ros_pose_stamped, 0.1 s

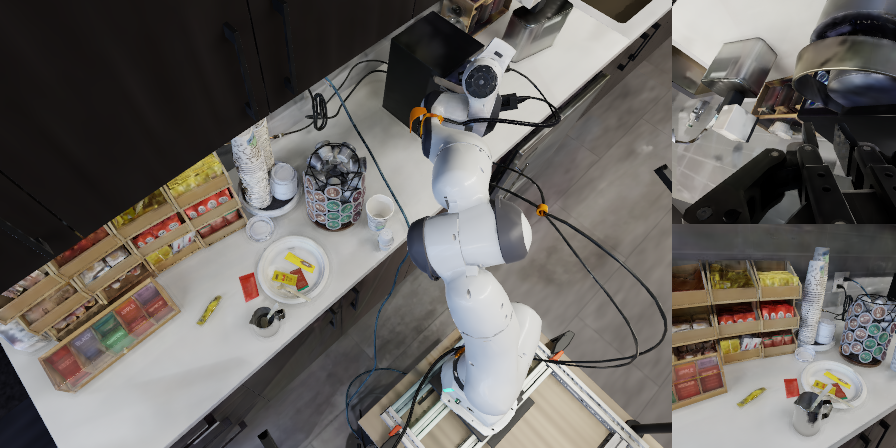R 571 -543 407, 36 -70 -61, 65 66 -37, 21. Camera 100 388 1344, 34 -28 -90, -63 -77 0
pose: {position: {x: 0.5710, y: -0.5434, z: 0.4075}, orientation: {x: 0.266, y: 0.858, z: -0.313, w: 0.308}}
gripper: {position: 0.0206}

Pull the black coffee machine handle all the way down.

pose: {position: {x: 0.5413, y: -0.5105, z: 0.4217}, orientation: {x: 0.270, y: 0.870, z: -0.288, w: 0.297}}
gripper: {position: 0.0612}
